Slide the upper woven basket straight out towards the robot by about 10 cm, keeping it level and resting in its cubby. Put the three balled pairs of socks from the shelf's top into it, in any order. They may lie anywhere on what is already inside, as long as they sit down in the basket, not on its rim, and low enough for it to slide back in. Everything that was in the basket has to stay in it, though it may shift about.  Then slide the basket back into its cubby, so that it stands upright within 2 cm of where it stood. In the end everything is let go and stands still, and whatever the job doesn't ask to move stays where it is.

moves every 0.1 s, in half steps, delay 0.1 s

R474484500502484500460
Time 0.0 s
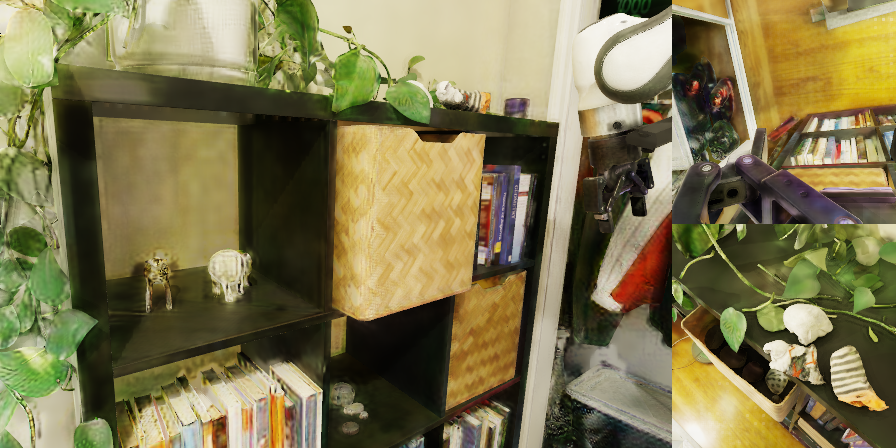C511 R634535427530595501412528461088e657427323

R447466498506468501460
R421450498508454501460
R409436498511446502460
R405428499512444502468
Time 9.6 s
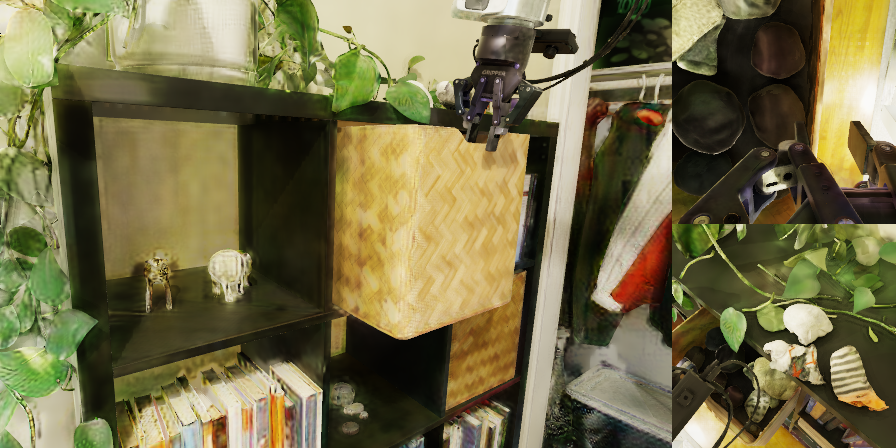C511 R560502412490599514561517422035e664427333

R504498497
R504498497
R504498497
R504498497
R504498497
R504498497
R504500497
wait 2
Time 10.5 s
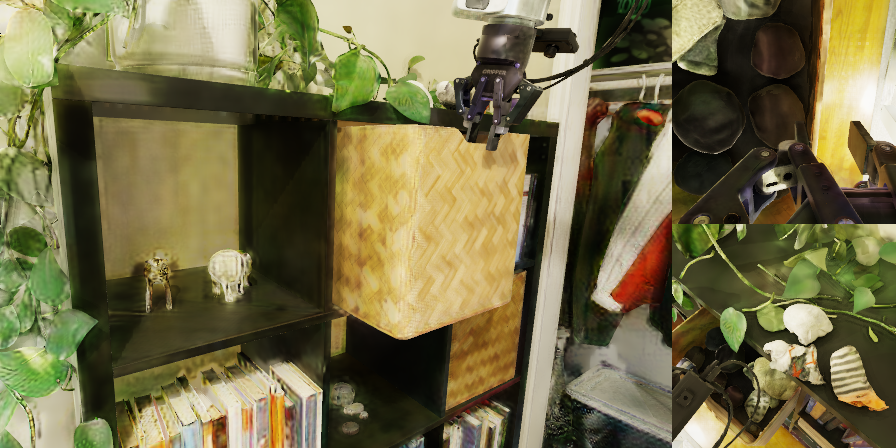C511 R560501412490599514561517422035e664427333

R502504498
R502504498
R502504500
hold
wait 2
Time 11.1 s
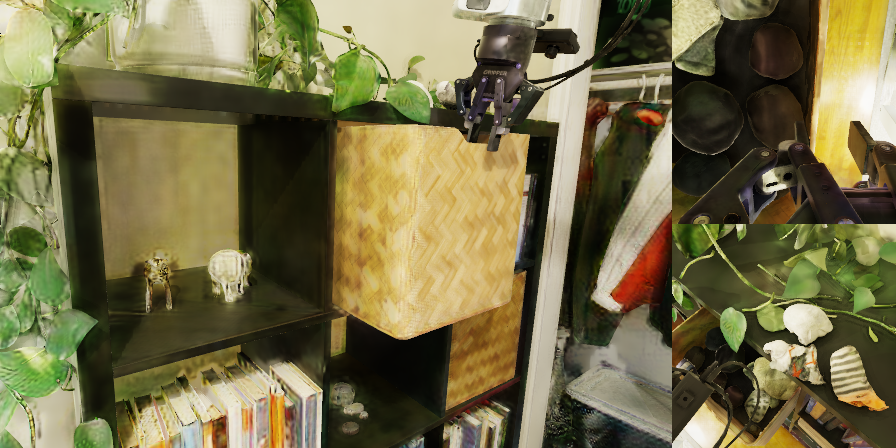C511 R560502412490599513561517422035e665427333

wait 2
R499460508500498500540
R501420516502498500540
R501392544501490496539
R503378572501482494530
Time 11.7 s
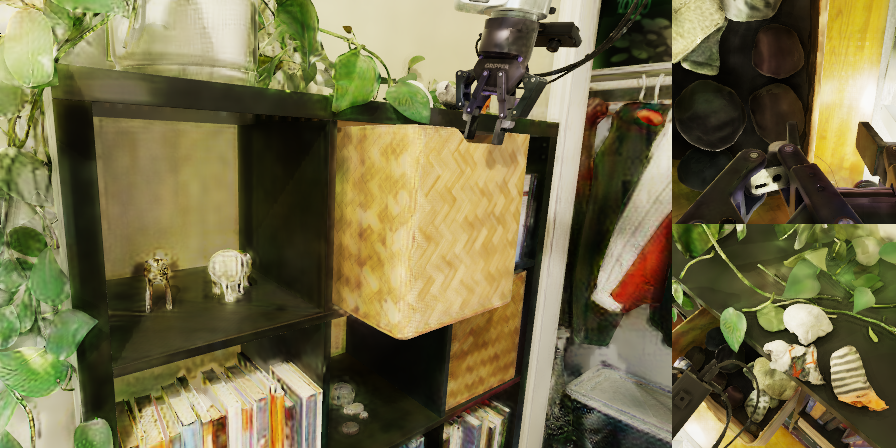C511 R561497412489598514561518423050e665427333

R503382599501476492521
R500392615500476488513
R494406629502474486500
R489414633501474484500
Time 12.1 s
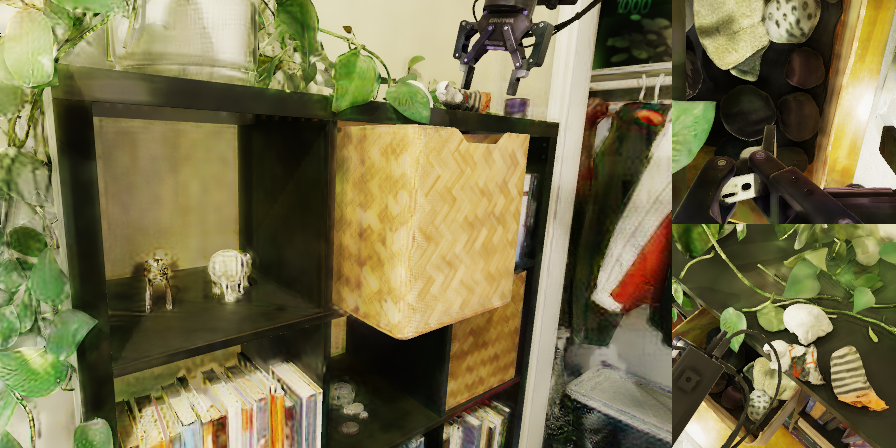C511 R563479423489598515569518430076e662427336

R486434632501476484500
R487448625500478486500
R488460615500480488500
R487470613498480488500
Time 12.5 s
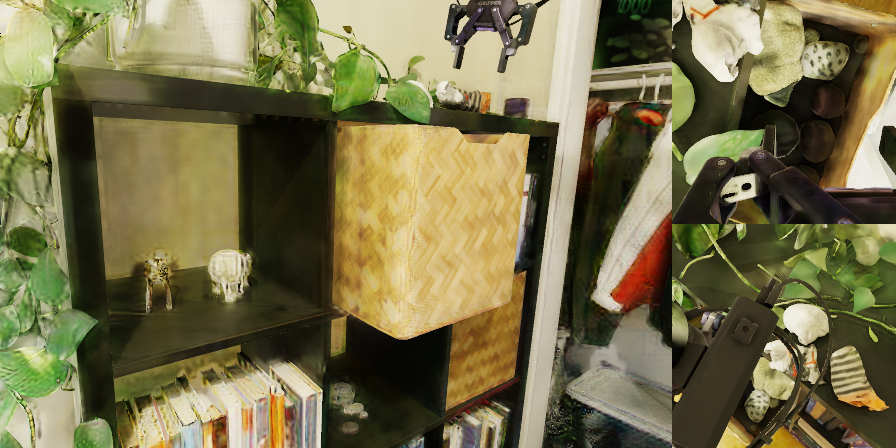C511 R564469439492598516577516438076e651426344

R489478611498482490500
R488482605498482490500
R487490583499486492500
R487494573497488494500
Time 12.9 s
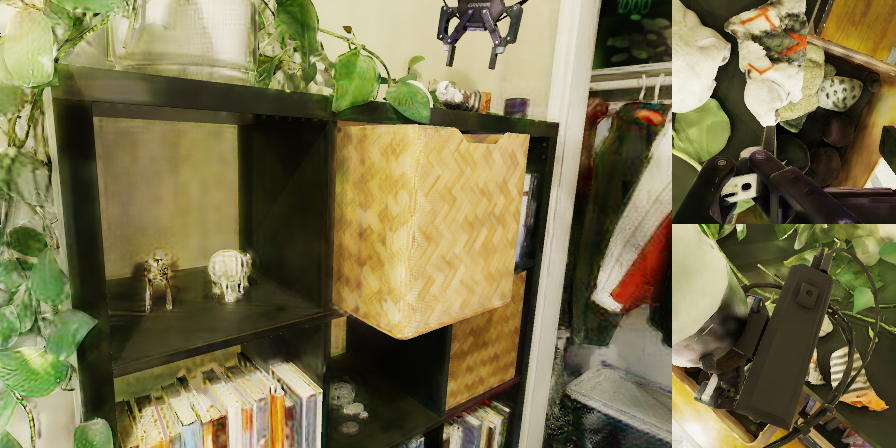C511 R565466452495599516582513445076e642428351

R488496563497490494500
R489498558497490494500
R490498554499492496500
R491500548499492496500
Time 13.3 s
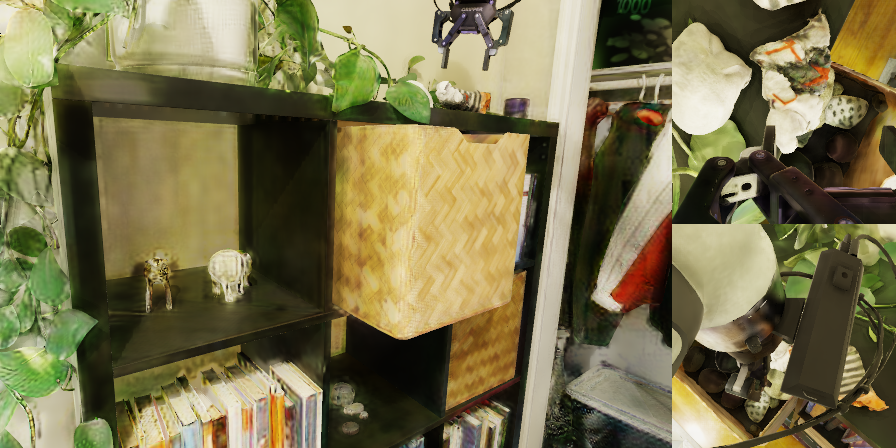C511 R565466460496599516585511448076e636430356

R490502542497492496500
R492502538497494496500
R493502535498494498500
R493502535498494498500
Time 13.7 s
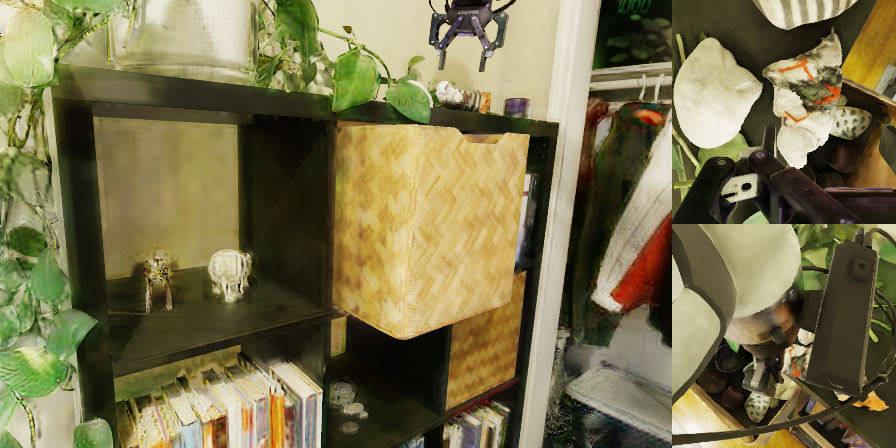C511 R565466464497599516586511451076e633431359

R493502532498494498500
R494502525
R493502519
R492504515
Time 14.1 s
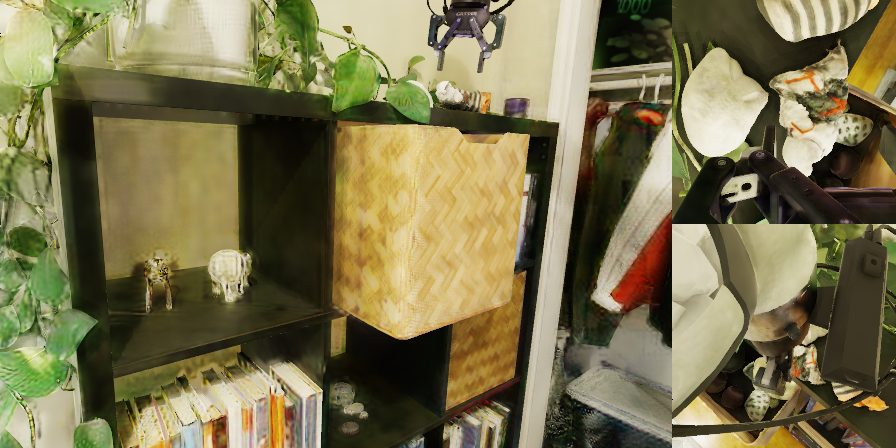C511 R565465467497599516587511452076e631432361

R492504513
R494504513
R494504513
R496502511
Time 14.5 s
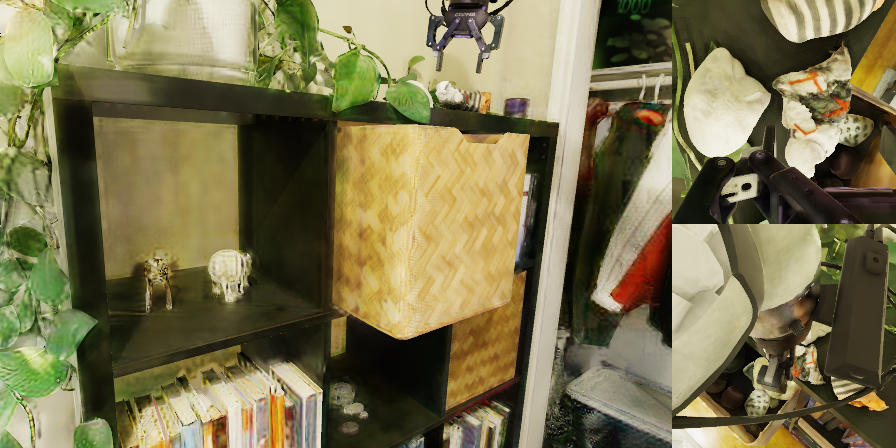C511 R564466467497599515588510453076e630433362

R497500507
hold
hold
R502496498
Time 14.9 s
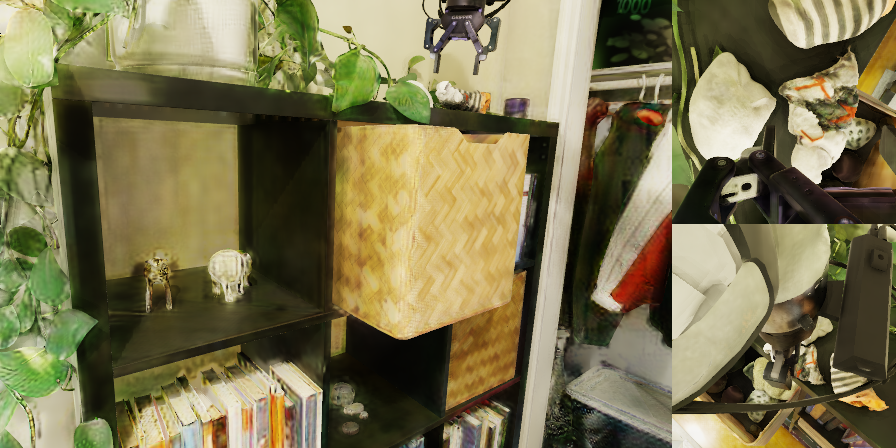C511 R563466469498599515588509453076e629434364

R504498497
hold
R502502498
R501502496
R501502496
R501502496
R501502496
R501502496
R501502496
R501502496
R501502496
hold
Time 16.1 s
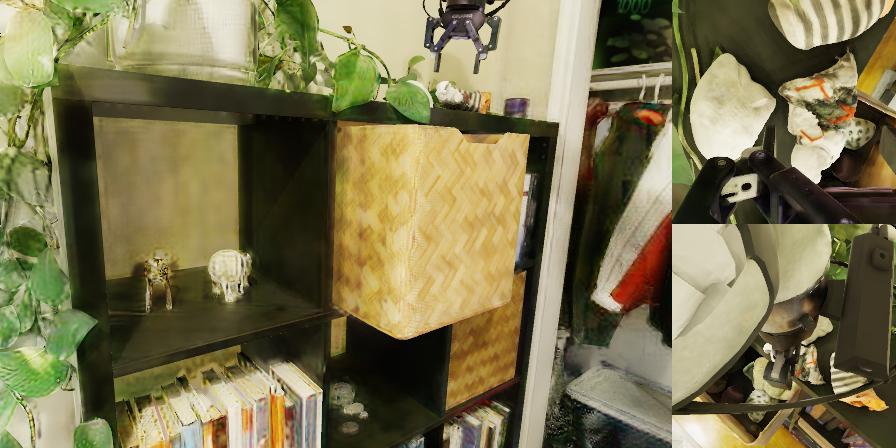C511 R564466469498599515588509453076e629434364

hold
hold
hold
hold
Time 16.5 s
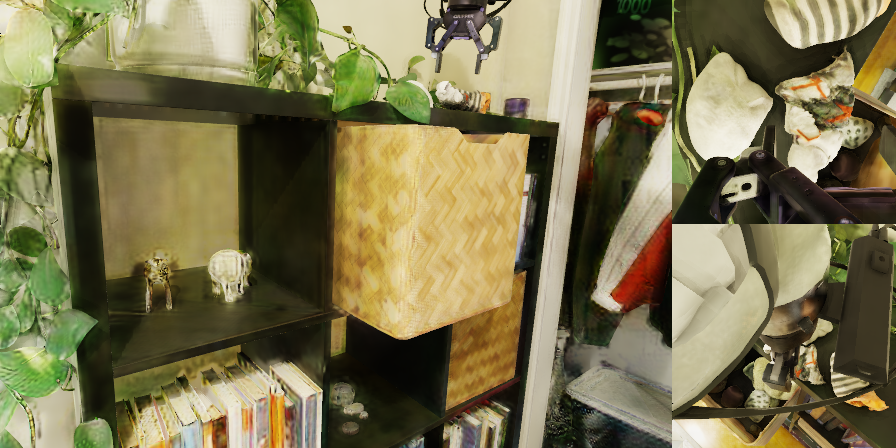C511 R564466468497599515588509453076e629434363

R496500501
R496500503
R496500503
R496500503
R498500502
R497526505
R497550505500502500500
R497572505
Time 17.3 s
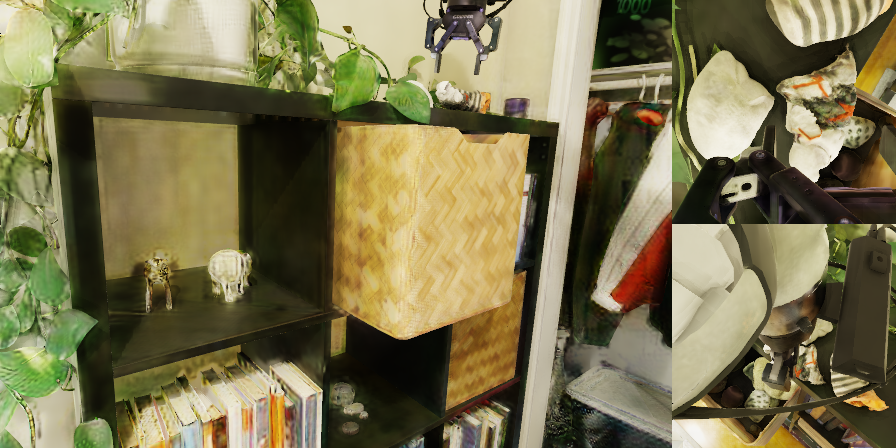C511 R563467468497599515588510453076e629433363

R496584503
R498570498
R501554496
R505528493502504500460
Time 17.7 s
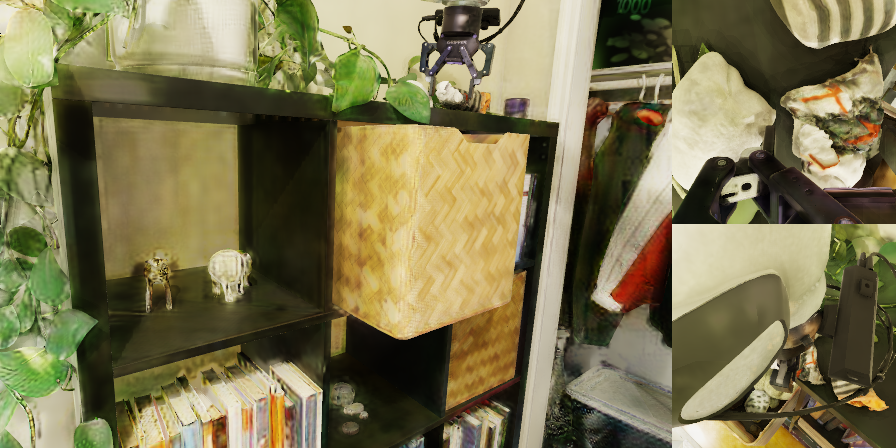C511 R562479470497599514588509454076e630433362

R507508495504506499460
R507498495504506499460
R508494497504506499460
R506496499502506498460
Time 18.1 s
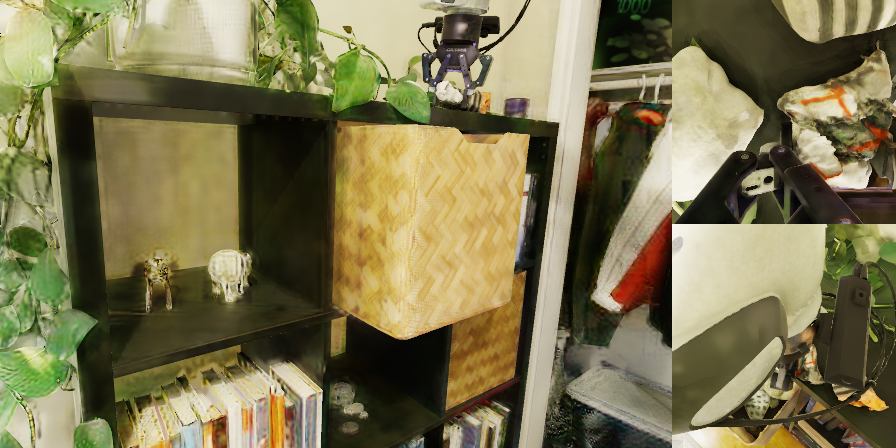C511 R562481469496599514588510454054e631432361

R506498501504506497460
R505498503504504497460
R502498502502502498460
hold
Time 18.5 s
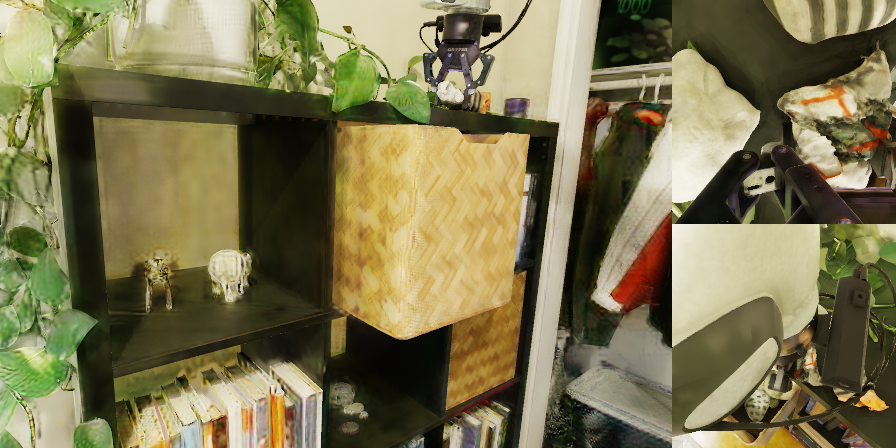C511 R563481469497599515587510452053e631432361

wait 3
R500476502
R500454500
R500432500
R502418500
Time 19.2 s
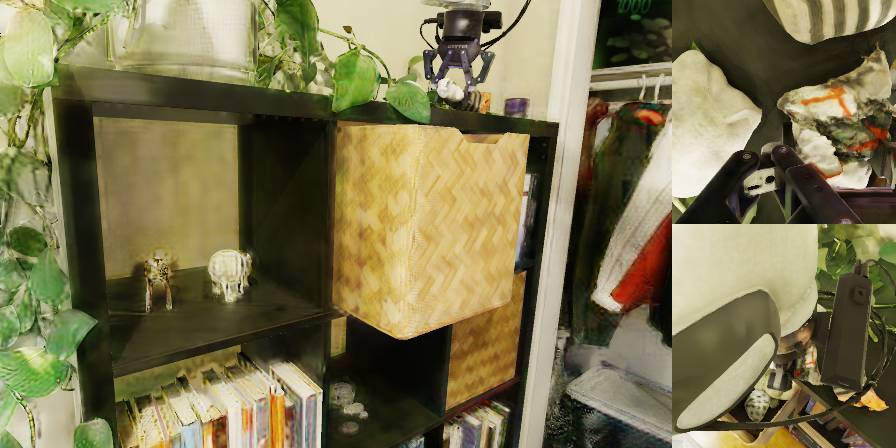C511 R563478469497599516587510452053e632432361

R500438502
R499464506
R496488511
R496502513
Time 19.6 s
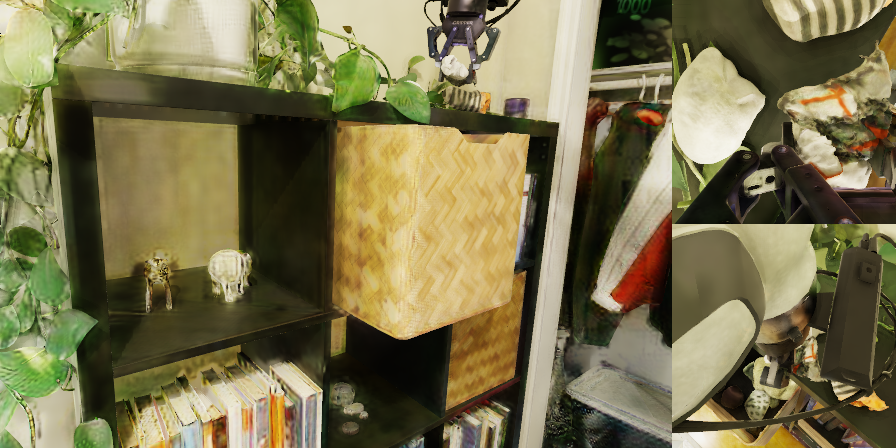C511 R563469467496599517587511452053e631432361

R496504513
R496502511
R496498511
R493494507
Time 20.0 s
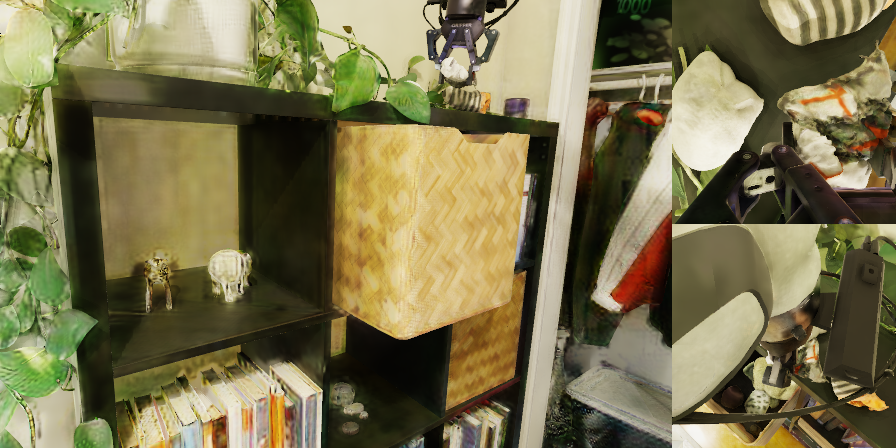C511 R564470468498599515587509451053e630433362

R494492503
R496492499
R497494496
R499498496
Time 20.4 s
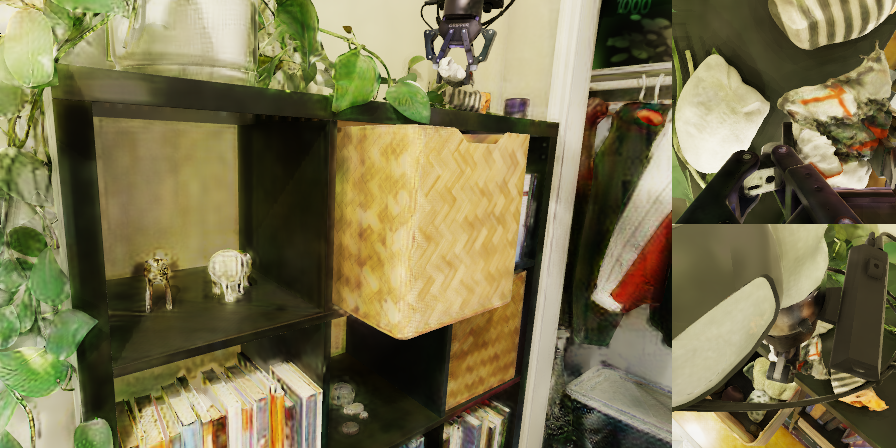C511 R563470469498599515587509452053e628434364

hold
R502502498
R502502498
R502502498
R502502498
R502502498
R502502498
R502502498
R502502498
R502502498
R502502498
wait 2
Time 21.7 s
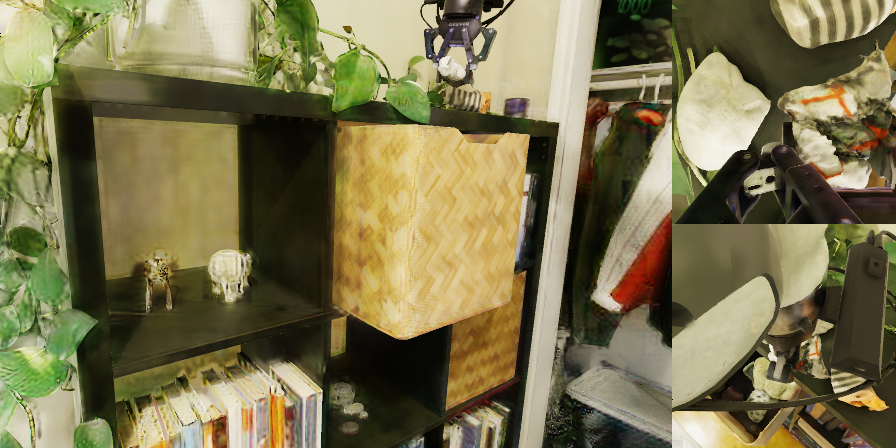C511 R563469469498599515587509452053e629434364

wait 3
R489498471500492502490
R479500443499486504490
R469500418499478504490
R475498433499482504490
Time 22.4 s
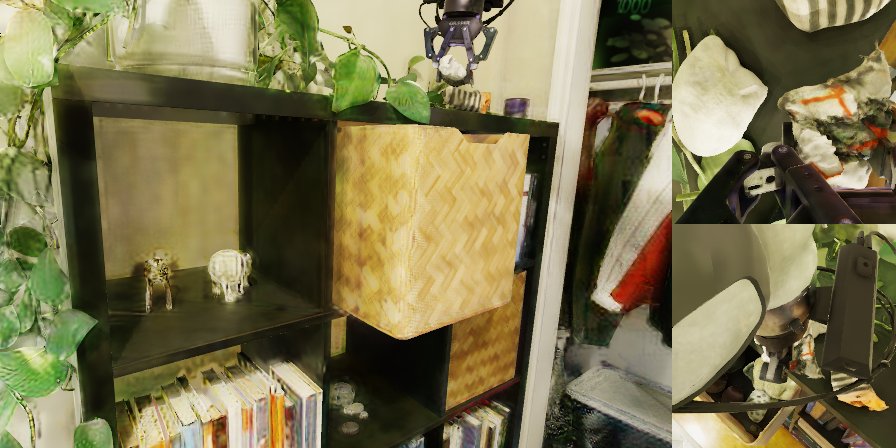C511 R561470465497599513589509455053e630433362

R475500431501480504490
R475502431501480504490
R469504422501476506490
R475504441501482504490
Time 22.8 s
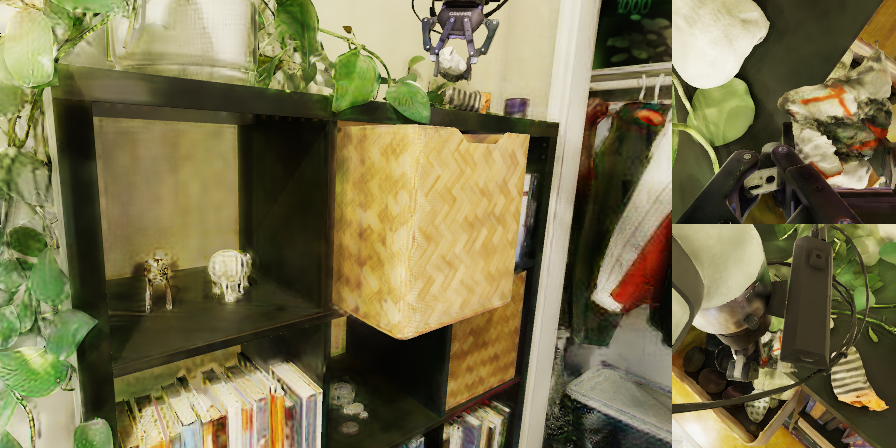C511 R557469454494599510593510464053e634430356

R470504438501482504490
R467504434501480506490
R458504426501476506490
R467504444501482506490
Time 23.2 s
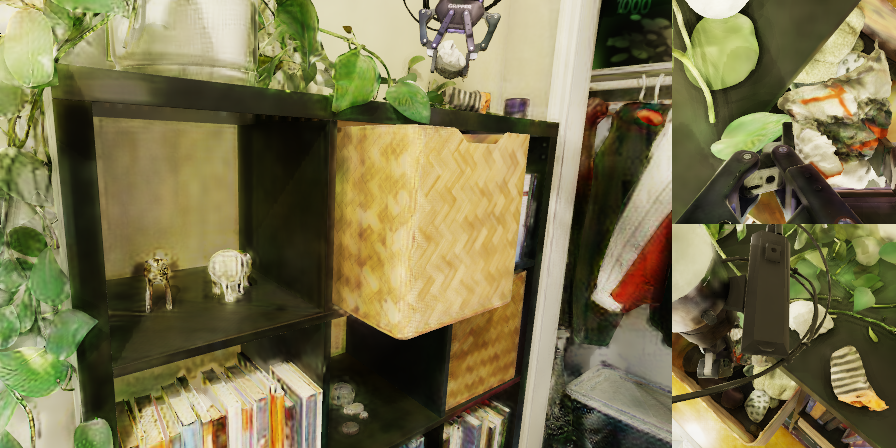C511 R553469443491599509596511474053e638429352

R461502443501480506490
R456502442499480506490
R445502436499476506490
R456502452499482506490
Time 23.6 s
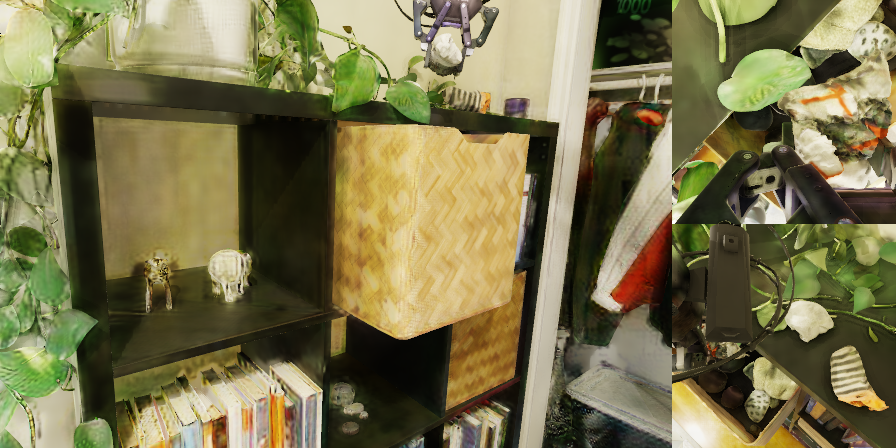C511 R547469433489599506598512484053e640428349

R450502453499482506490
R446502452499480506490
R436502443499476506490
R449502459501482506490
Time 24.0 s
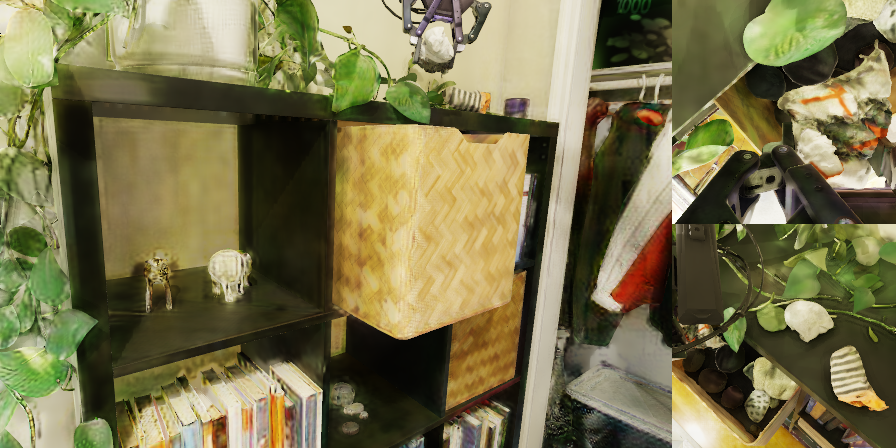C511 R540470424486599503599514493053e641427347

R457516468499478506490
R462530480497472509490
R472550490495466509490
R482564499495464509490
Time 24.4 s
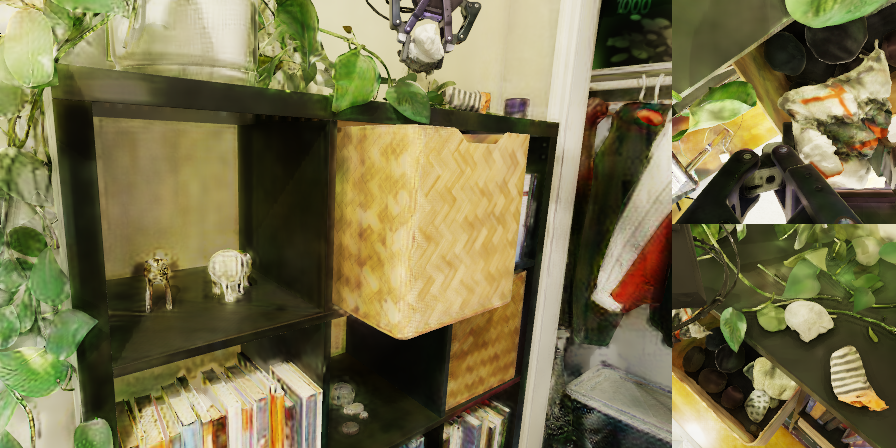C511 R534472417484599499598516506053e640427347

R488580504497466509490
R493588509497468509490
R496596511499480508490
R498598511499488506490
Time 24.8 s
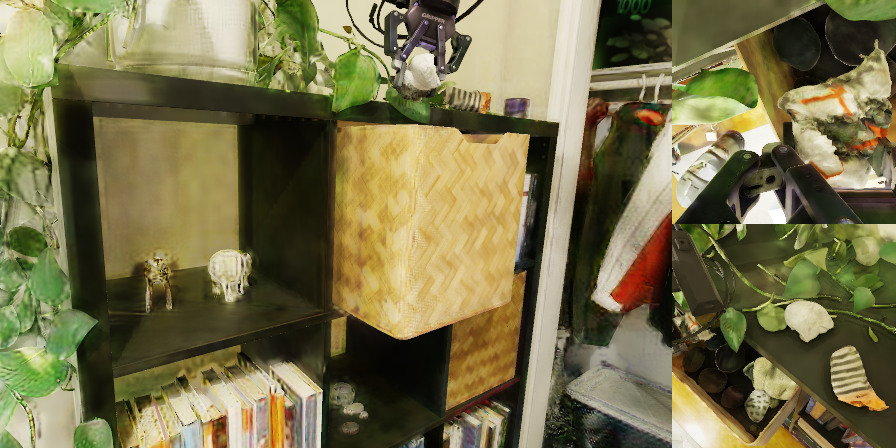C511 R533483416481598494596519522053e640427347

R499592508501496504490
R501582506
R501568506
R499556506
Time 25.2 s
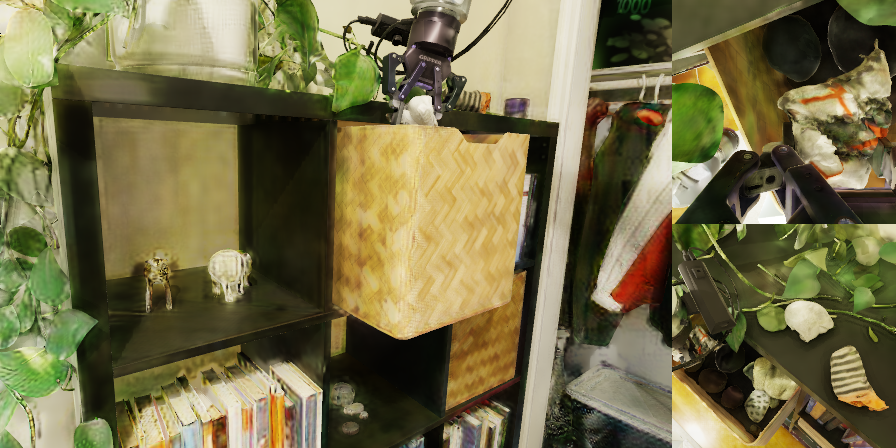C511 R533497416481598493595520525053e640427347

R497544507
R497532509
R495524509
R495520509
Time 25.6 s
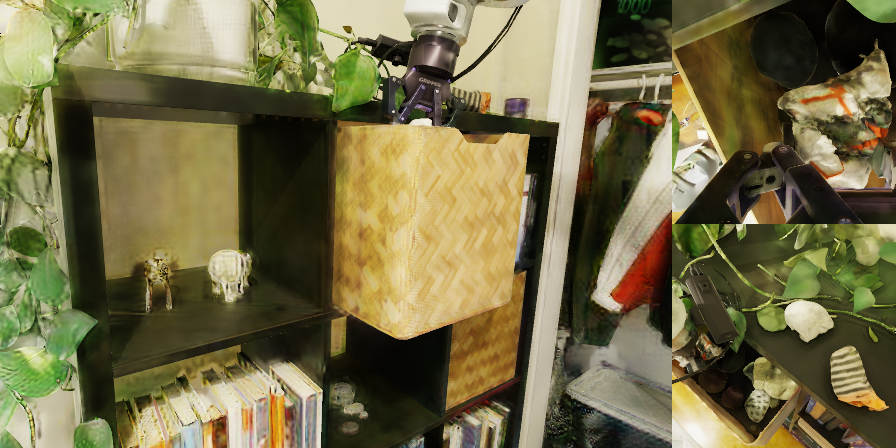C511 R533505416481598493595520525053e640427347

R495518509
R495518509
R495522509
R495522509
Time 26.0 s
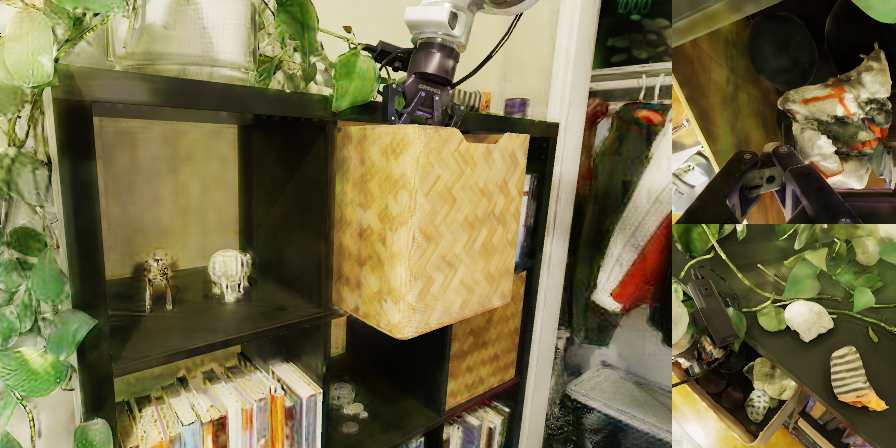C511 R533507416481598493595521525053e640427347

R497520509500500502517
R497518509500500502517
R499518508500500502517
R497514509500500502512
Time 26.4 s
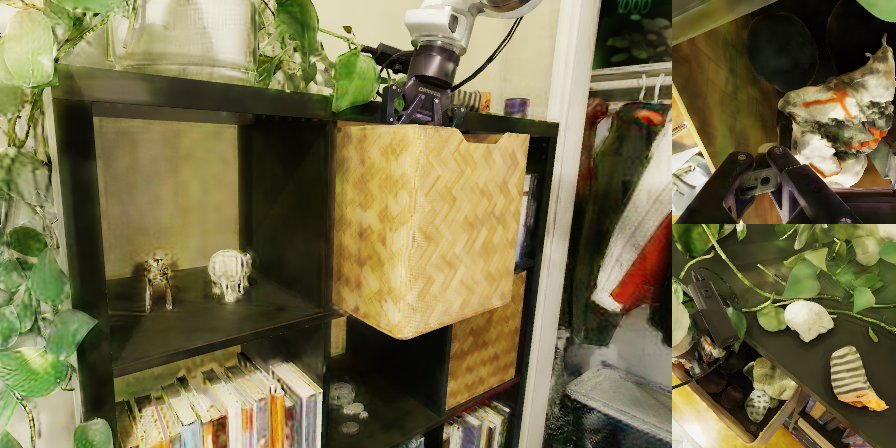C511 R533508416480598493595521525062e640427347

R496506511
R494502511
R494500511
R495502509
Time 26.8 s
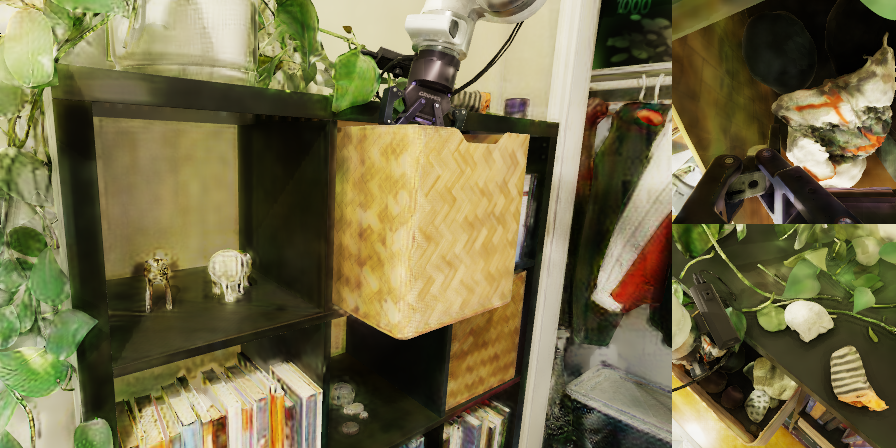C511 R533509416480598493594521525070e640427347

R497502507
R497502505
R496502503
R496502501
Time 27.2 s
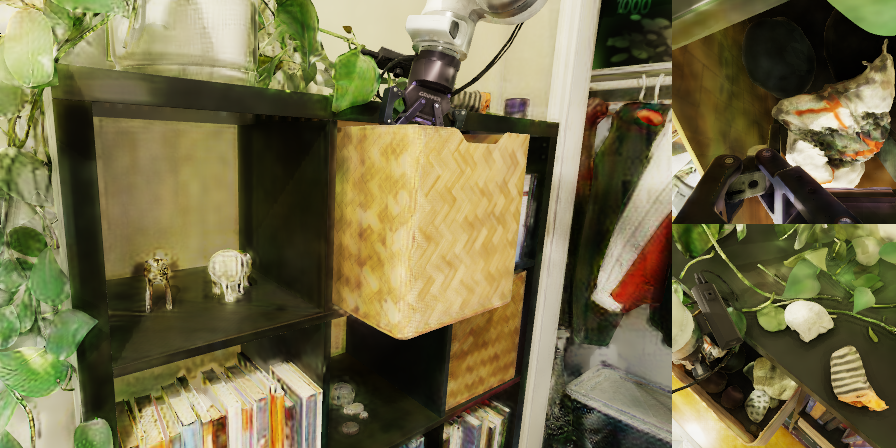C511 R533509417479598493594522525070e640427347

R496500501
hold
R496498501
R496498501
